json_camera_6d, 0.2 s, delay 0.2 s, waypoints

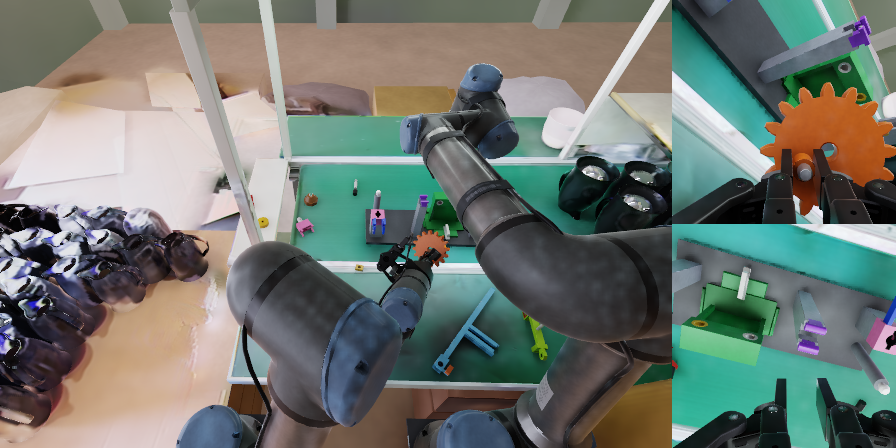R 291 -147 950, -3 50 86, -97 19 -15, 22. L 245 93 918, 39 -26 89, 55 -71 -44, 16. Camera 914, -1 -65 -76
{"right": {"position": [0.291, -0.147, 0.950], "rotation": [0.241, 0.843, -0.480, -0.970, 0.192, -0.149], "gripper": 0.022}, "left": {"position": [0.245, 0.093, 0.918], "rotation": [-0.743, -0.655, 0.134, 0.546, -0.710, -0.445], "gripper": 0.016}}

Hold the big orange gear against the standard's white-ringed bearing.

{"right": {"position": [0.291, -0.147, 0.950], "rotation": [0.243, 0.843, -0.479, -0.969, 0.194, -0.151], "gripper": 0.022}, "left": {"position": [0.241, 0.089, 0.908], "rotation": [-0.777, -0.612, 0.149, 0.477, -0.726, -0.494], "gripper": 0.000}}
